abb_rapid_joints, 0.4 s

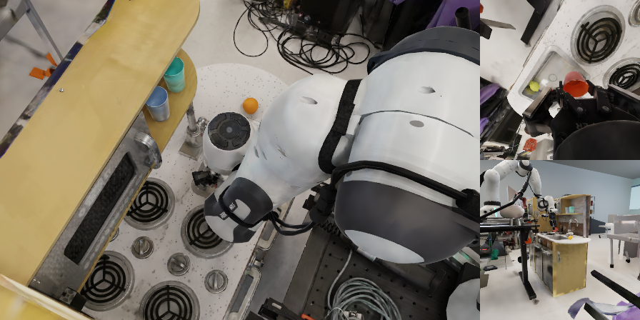R joints 12 49 -14 -120 17 175 31, 571 -77 84, 13 -13 -98, 70 71 0, 58. Camera 346 291 1045, 20 -40 -89, -89 -45 0
MoveAbsJ [11.9,48.6,-14.1,-120.3,17.1,174.9,30.8], vmax, fine, tool0;
g_MoveTo 57.7;

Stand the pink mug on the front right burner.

MoveAbsJ [22.2,44.9,-17.7,-125.5,18.8,175.8,36.9], vmax, fine, tool0;
g_MoveTo 17.1;
